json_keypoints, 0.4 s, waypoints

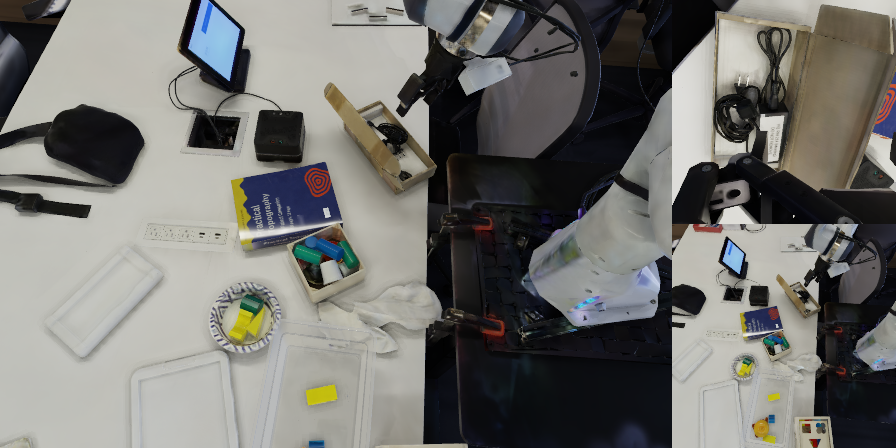R 285 -347 236, 30 8 -95, 69 67 28, 88. Camera 416 327 933, 2 -48 -88, -100 -7 2
{"arm": {"points": [248.2, -357.4, 349.6, 247.5, -383.8, 220.7, 321.6, -311.1, 250.6]}}

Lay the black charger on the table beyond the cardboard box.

{"arm": {"points": [256.0, -381.3, 271.1, 251.8, -410.8, 142.9, 333.3, -345.7, 170.7]}}
